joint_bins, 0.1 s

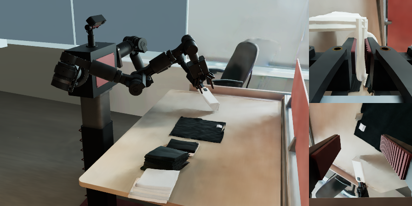R joints -15 97 114 -58 15 100 89, 615 79 310, 22 51 -83, -84 -33 -42, 59. L joints 81 79 -145 -92 -73 83 -30, 511 566 142, 68 -60 -42, 31 -28 91, 9. Camera 936 -1677 868, -32 88 -34, 94 34 0

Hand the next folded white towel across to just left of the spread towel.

128 128 128 128 128 128 128 180 130 130 128 127 128 127 130 0
